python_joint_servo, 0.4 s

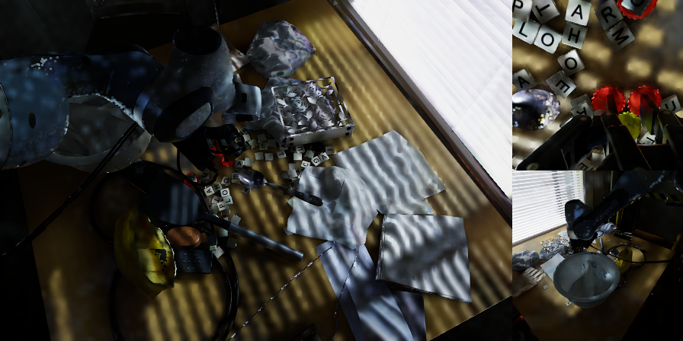R joints -6 57 3 -76 -3 134 4, 739 -47 16, 2 1 -100, 10 99 1, 29. Camera 465 -397 768, 34 31 -89, 64 -77 -3
arm.servo_j([-0.102, 0.991, 0.046, -1.322, -0.045, 2.344, 0.070])
arm.gripper.move(0.029)

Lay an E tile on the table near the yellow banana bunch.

arm.servo_j([-0.104, 0.827, -0.008, -1.465, 0.003, 2.316, 0.307])
arm.gripper.move(0.034)
